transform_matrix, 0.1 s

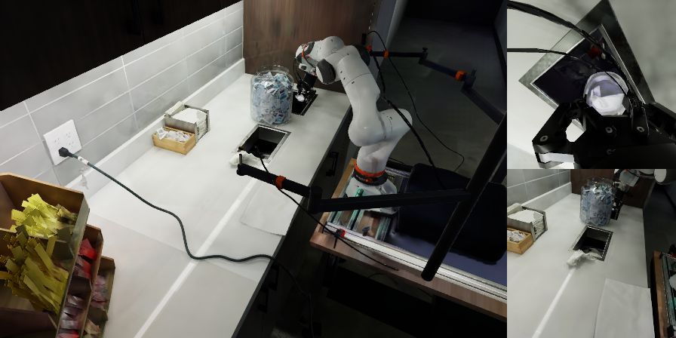R 514 -561 4, 25 16 -95, -83 54 -13, 66. Camera -102 1189 928, 37 -70 -62, -88 -48 2
matrix: -0.499 -0.829 0.254 0.514 -0.824 0.544 0.156 -0.561 -0.268 -0.132 -0.954 0.004; gripper: 0.066

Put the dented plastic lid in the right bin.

matrix: -0.481 -0.835 0.267 0.526 -0.834 0.530 0.153 -0.563 -0.269 -0.149 -0.951 -0.017; gripper: 0.026
